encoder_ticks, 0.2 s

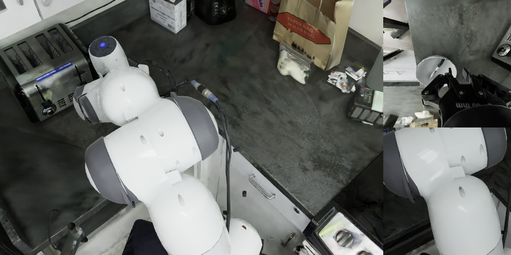R joints 69 18 -30 -121 -1 146 69, 491 383 121, 22 0 -98, 47 88 11, 40. Camera -195 -4 1112, 54 15 -83, 26 -97 0
2830,2247,1712,676,2040,3712,2836,40

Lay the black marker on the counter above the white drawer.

2803,2219,1699,685,2095,3629,2894,40
